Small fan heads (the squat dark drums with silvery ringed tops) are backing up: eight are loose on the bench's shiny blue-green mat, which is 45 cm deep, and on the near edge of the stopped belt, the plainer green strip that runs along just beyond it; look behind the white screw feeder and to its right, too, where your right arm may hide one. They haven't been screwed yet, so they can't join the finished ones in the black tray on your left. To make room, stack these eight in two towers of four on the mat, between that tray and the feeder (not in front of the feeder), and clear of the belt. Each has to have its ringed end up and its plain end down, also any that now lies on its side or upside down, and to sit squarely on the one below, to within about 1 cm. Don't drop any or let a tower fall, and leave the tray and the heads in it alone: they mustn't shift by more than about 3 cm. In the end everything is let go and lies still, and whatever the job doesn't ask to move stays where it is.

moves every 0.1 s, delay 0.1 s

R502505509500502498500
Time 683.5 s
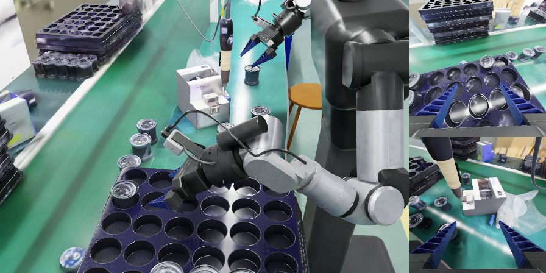C534 R538652599423559475468499595104e649595588 L472651421422556528535503594104e583639399

R504510518500504495500
R507519534500508491500
R509525545500510488500e485500516
R511528553500512486500e481499519
R511528554499513486500
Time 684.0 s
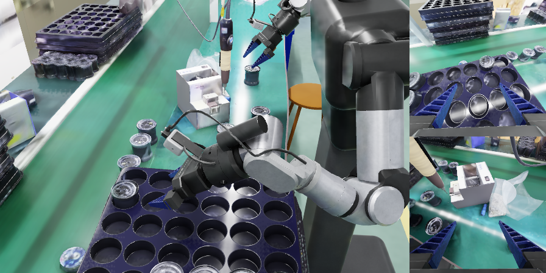C534 R541661614430569484480503598104e644593594 L472651421422556528535503594104e583639399

R513529555500514485500
R515529555501514484500
R515528555501515484500
R517528555501515483500
R517526547502514485500
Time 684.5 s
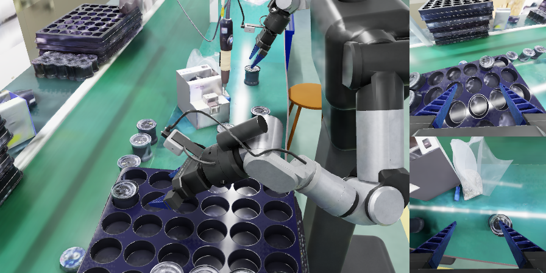C534 R549676645452588500510505599104e629589606 L472651421422556528535503594104e583639399

R516524540502513487500
R512521526501509490500
R507515517501506493500
R503508508500503497500
R501502503
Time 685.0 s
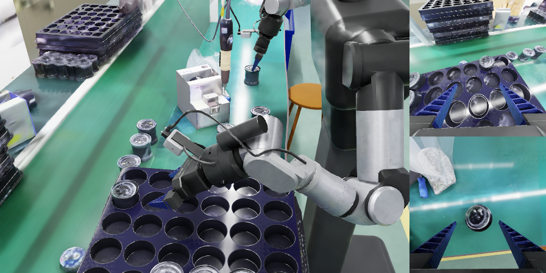C534 R554685657466594508525500597104e617589611 L472651421422556528535503594104e583639399

hold
hold
hold
R500509500
R499518501
R498526502
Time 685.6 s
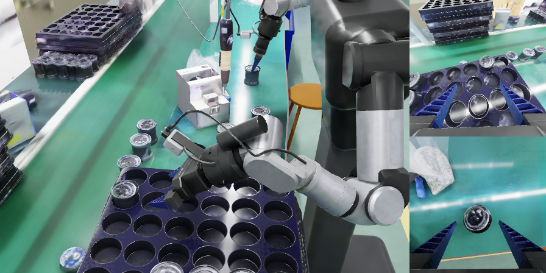C534 R553687657466594508525501597104e616590611 L472651421422556528535503594104e583639399

R496529502
R496522501500500500487
R497513501500500500487
R498506501501500500460
R500504500501500500460
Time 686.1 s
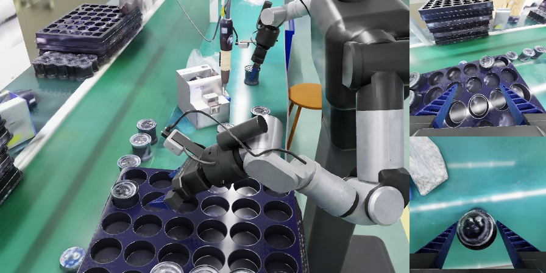C534 R552697658467594508525500597085e612598610 L472651421422556528535503594104e583639399

R500502500500500500460
R501502499500500500460
R501492496499499499460
R502482493499499498460
R502476476499494492490
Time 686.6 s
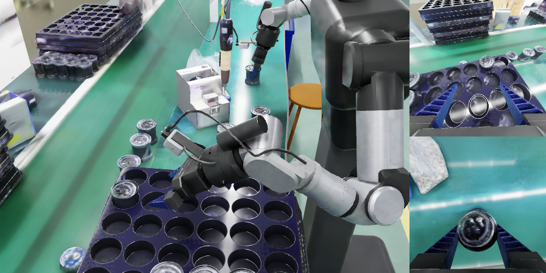C534 R553695657468594508525501597070e612596611 L472651421422556528535503594104e583639399

R505478456498489486490
R509487440497485483490
R514495435498485483490
R519497432498485484490
R521496432498485485490
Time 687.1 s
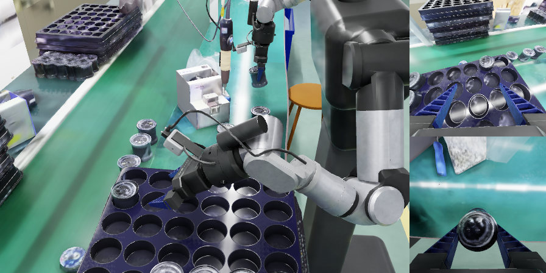C534 R557688632492600500506500600070e610581613 L472651421422556528535503594104e583639399

R521493432498487487490
R521490433498487489490
R518486433497487492490
R514483433497488494490
R504480433496490497490
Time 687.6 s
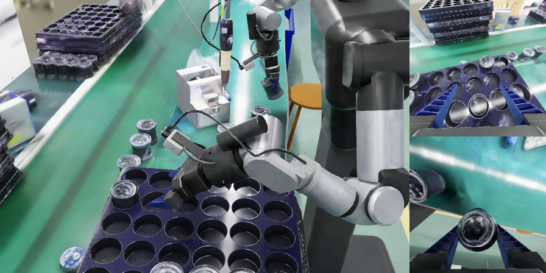C534 R567683598512599497485505599070e603574614 L472651421422556528535503594104e583639399

R496479434496490500490
R481481439496492504490
R470484441495494508490
R456490447497497513490
R449494451498499515490
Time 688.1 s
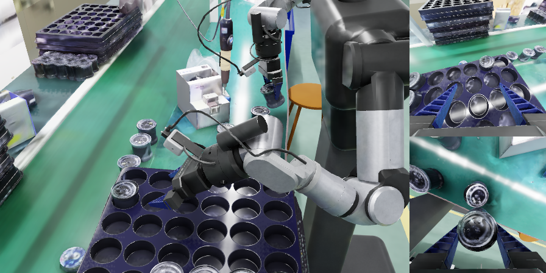C534 R559674568507599493474509596070e594587614 L472651421422556528535503594104e583639399

R445498453498500516490
R443500457499500517490
R448501460499500517490
R453500463499501517490e470522480
R469499473499501512490e477510487
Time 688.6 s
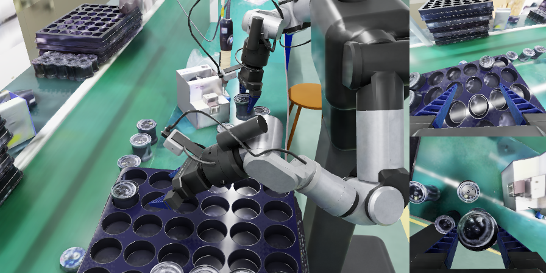C534 R531673546477597491473502596070e578610605 L472651421422556528535503594104e583639399

R480498480499499508490
R491499491500499504490
R497500497
hold
hold
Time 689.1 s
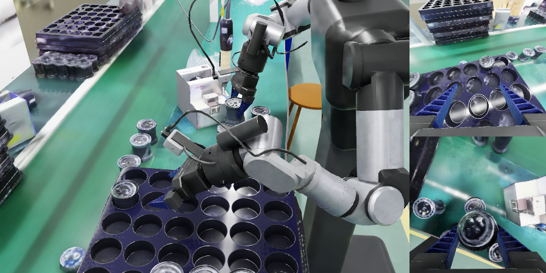C534 R524673540467594491473500596070e571613601 L472651421422556528535503594104e583639399

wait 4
R492503495
R484505491
R484510492
R487515495
R494513497e496499498
R498509498e498496501
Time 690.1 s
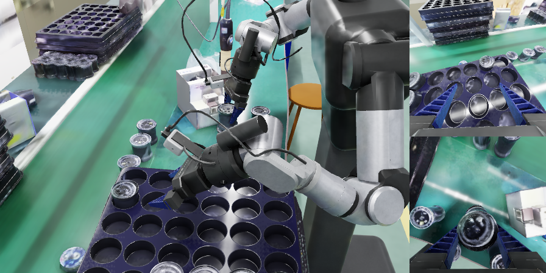C534 R518678537467594491473500596070e568616597 L472651421422556528535503594104e583639399

R500504501500500500535
R500502501500500500535
R501491501500501501529
R500479501500501502509
R483480496498502506500
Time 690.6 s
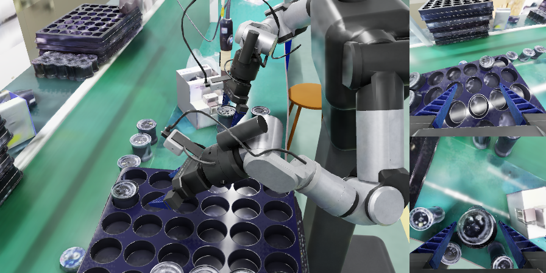C534 R518677536467594491474500597103e567615597 L472651421422556528535503594104e583639399

R468487492497503511500
R452502487496505514500
R443514483496507516500
R442523482496512515500
R444525481497515514500
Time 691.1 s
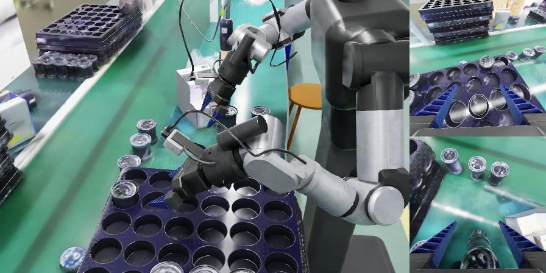C534 R495676531444582491484500599103e563620591 L472651421422556528535503594104e583639399

R445526481499516510500
R446526480500517507500
R444519485501517504500e475513438
R446515488502515500500e471501437
R448504497501513497478
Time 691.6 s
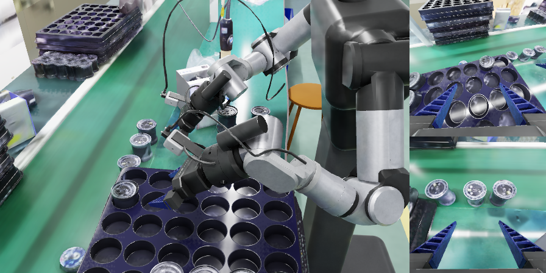C534 R463687520432573510515500599103e552629564 L472651421422556528535503594104e583639399

R453497502500510496478
R465493506499506497488
R478495506499503497500
R490498505
R497499501
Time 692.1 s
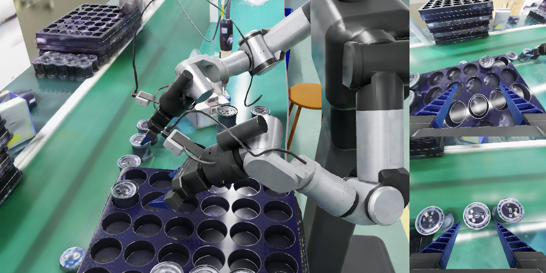C534 R448686522437576516525500597082e542622549 L472651421422556528535503594104e583639399

hold
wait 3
R497508501
R494516501
R492523503
R490526504
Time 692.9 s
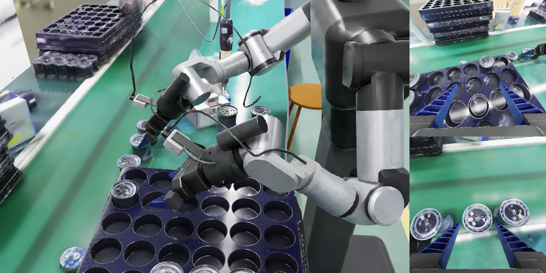C534 R446690521438577515525501597082e541621547 L472651421422556528535503594104e583639399

R493519504
R496511504
R498505502501500500460
R499503501501500500460e496494500
R499500500500500500460e496494502
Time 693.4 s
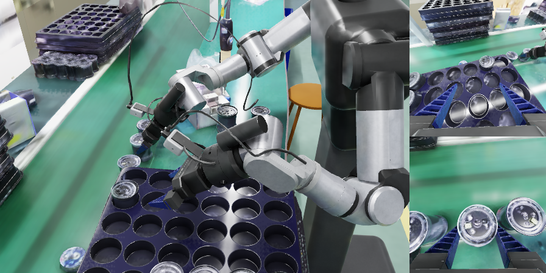C534 R444697522438577516525500597068e540619541 L472651421422556528535503594104e583639399

R499500501500500500460
R499500501500500501460
R500500500500500501460
hold
hold
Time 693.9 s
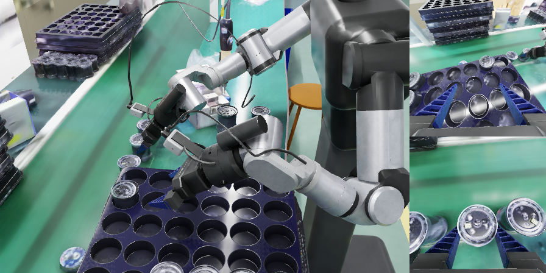C534 R443697522438576516525500597067e539618541 L472651421422556528535503594104e583639399

hold
hold
R501490500
R501481499
R507481489501499500490
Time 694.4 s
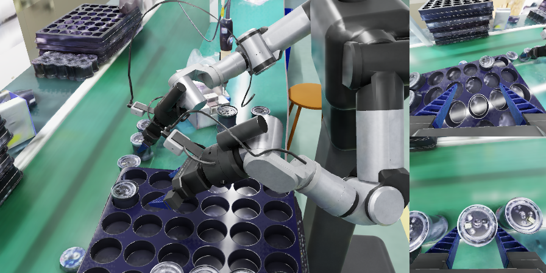C534 R444695523438577516526500597067e539619543 L472651421422556528535503594104e583639399

R515486480501498500490
R531493471501496500490
R542498467501495500490
R552501463500492500490e514516515
R555499464499491501490e514515516
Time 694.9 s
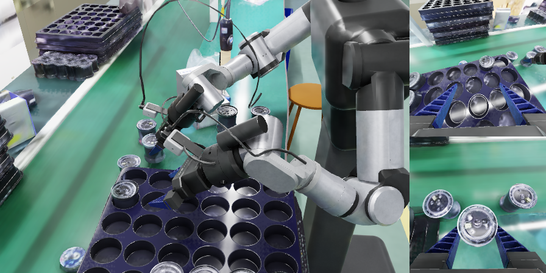C534 R458691511438577514521498598067e543624547 L472651421422556528535503594104e583639399

R555500467499491501490
R552501467499492501490
R537507478499495501490
R525514484499496500490
R511513493
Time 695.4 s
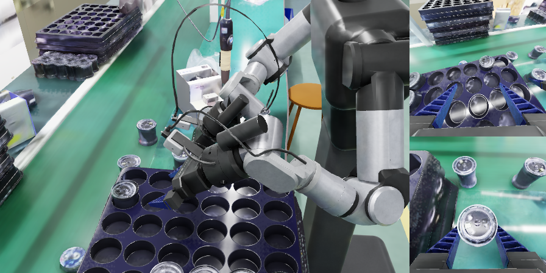C534 R482693497436577506509500600067e550631551 L472651421422556528535503594104e583639399

R504509496
R500504500500500501538
R500502500500500501538e495495502
R499500499500500500531e494494502
R498498500500499500511
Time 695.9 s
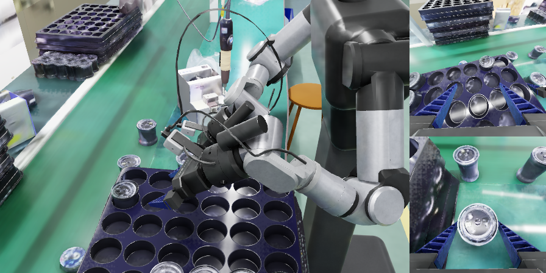C534 R484696495436577505508500600097e551631551 L472651421422556528535503594104e583639399

hold
hold
hold
hold
R503490500
R507481500
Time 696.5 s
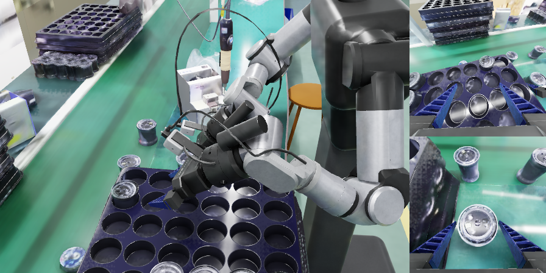C534 R484696495436577505508500600103e549630552 L472651421422556528535503594104e583639399

R501471498500497501500
R494465498500494501500
R472471499500491502500
R454480498500488502500
R444495501500487504500
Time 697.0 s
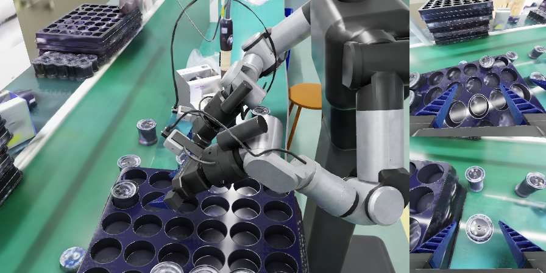C534 R478683494435576497496500600103e545626555 L472651421422556528535503594104e583639399

R441504501499486506500
R445510505499485508500
R446508507498485510500
R459508506498487509480
R469506505497488509480e502503502
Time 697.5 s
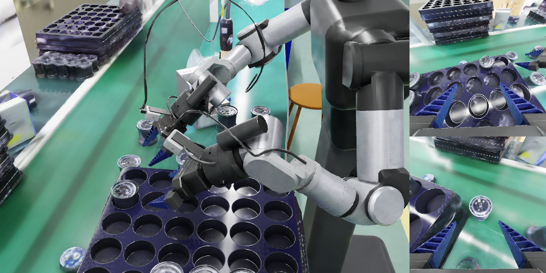C534 R451683494428565475468501595099e541620558 L472651421422556528535503594104e583639399

R482505502497491507489e504505501
R489505503497496504500
R496502499499497502500
R499502500
hold
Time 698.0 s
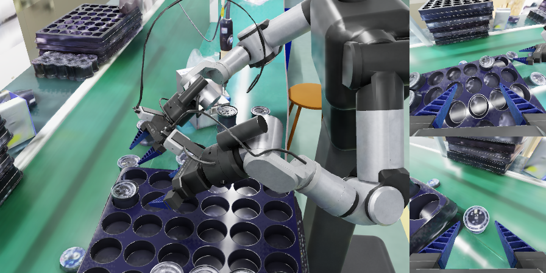C534 R443685494426557464457500590084e542620559 L472651421422556528535503594104e583639399

hold
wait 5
R497505497
R493511495
R490516494
R488518496
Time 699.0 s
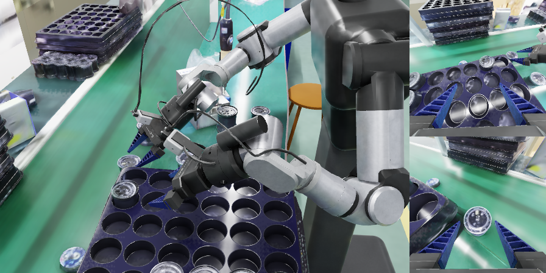C534 R441688492426557464456501590084e541620555 L472651421422556528535503594104e583639399

R491513498
R494508501
R497504501501501500460
R498502500500501500460
R499501500500500500460
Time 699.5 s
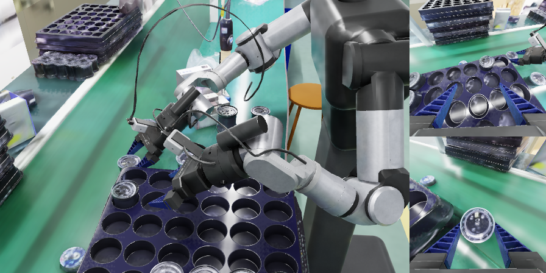C534 R438692491426557464457500590071e539619547 L472651421422556528535503594104e583639399

R500501501500500500460
R500491501500500500460
R500481501
R498483500497501503490
R498491499495500506490
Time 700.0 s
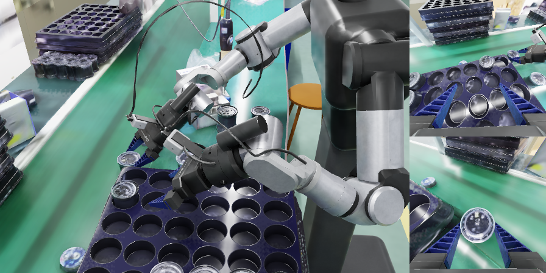C534 R438689491426557465457500590071e540620550 L472651421422556528535503594104e583639399

R511497501496501506490
R519493501497502505490
R531480498497502503490
R537467498498502503490
R544458498499501501490
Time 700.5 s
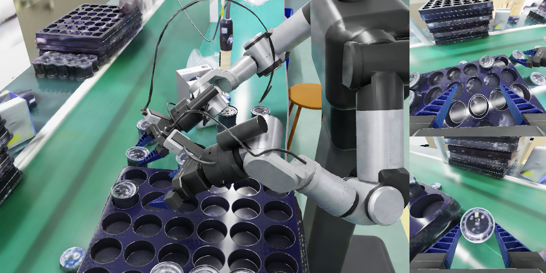C534 R447683492420549465460499591071e548628559 L472651421422556528535503594104e583639399

R548457500500501498490
R548464503501499496490
R550474504501496494490e515501523
R538487506502496495490e514502517
R526494505501497496490
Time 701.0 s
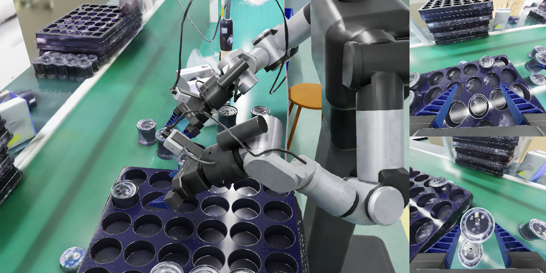C534 R471668494424556466458500591071e556629572 L472651421422556528535503594104e583639399

R512498503
R502498501
hold
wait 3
R509501500
R519504500
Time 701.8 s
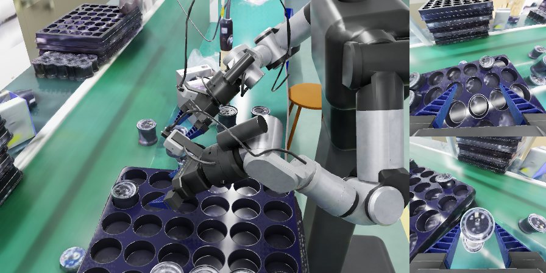C534 R476667495426558465457500590071e558630575 L472651421422556528535503594104e583639399

R522512499
R518517498
R511515499
R506510498e510507498
R502505499499500500534e506505497
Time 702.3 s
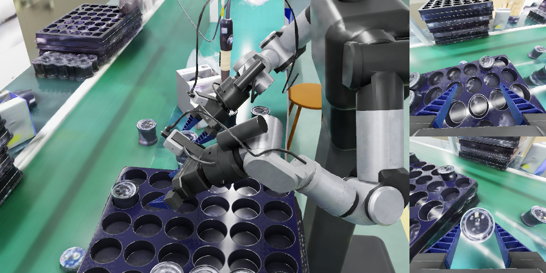C534 R483672495426558465456500590071e564633576 L472651421422556528535503594104e583639399

R501502500499501500534
R505492504500501501528
R512484506500502501508
R509476509498508504500
R504472511498513506500
